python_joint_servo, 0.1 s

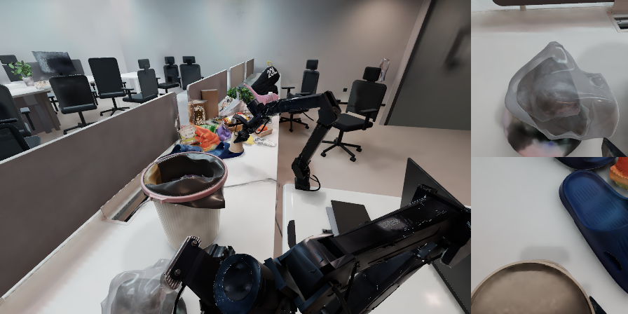R joints -27 70 55 -31 -20 -17, 335 -409 178, 70 0 -72, -3 -100 -3, 62. L joints 32 46 42 -29 33 19, 280 361 222, 87 -10 -49, -11 -99 1, 87. Camera 148 523 599, 18 -86 -49, -98 -21 0
right.servo_j([-0.463, 1.222, 0.955, -0.548, -0.345, -0.292])
right.gripper.move(0.062)
left.servo_j([0.552, 0.796, 0.737, -0.501, 0.579, 0.333])
left.gripper.move(0.087)

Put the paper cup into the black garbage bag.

right.servo_j([-0.443, 1.216, 0.971, -0.555, -0.349, -0.281])
right.gripper.move(0.059)
left.gripper.move(0.088)
